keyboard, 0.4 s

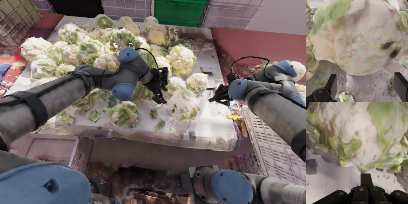R 347 586 351, -56 83 4, 7 0 100, 0. L 98 585 366, 59 81 -6, -11 0 -99, 74. Camera 757, 4 87 49, 100 -5 0

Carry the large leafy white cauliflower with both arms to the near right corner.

R> a1 f52 s1 L> d2 f52
